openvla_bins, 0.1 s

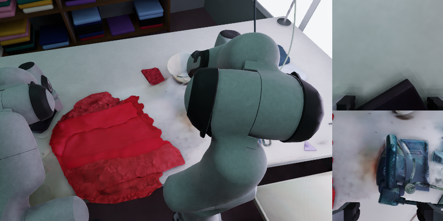R 214 -90 967, 0 58 82, 85 -44 30, 65. L -609 -30 1202, 0 58 81, 78 51 -37, 78. Camera 979, 0 -58 -82

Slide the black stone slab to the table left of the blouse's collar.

128 128 128 128 128 128 221 124 131 126 128 124 122 255
